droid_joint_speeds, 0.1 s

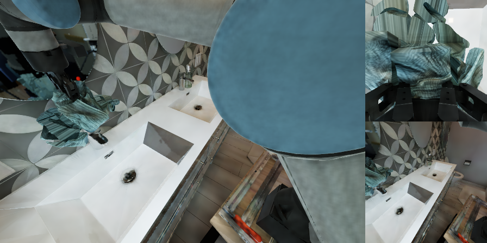R joints -164 -51 44 -88 -91 97, 710 343 301, 7 1 -100, -98 -16 -7, 32. Camera 200 367 527, 52 -56 -65, -73 -68 1

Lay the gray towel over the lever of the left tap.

[0.00, 0.09, -0.02, 0.03, -0.01, 0.00, 1.00]
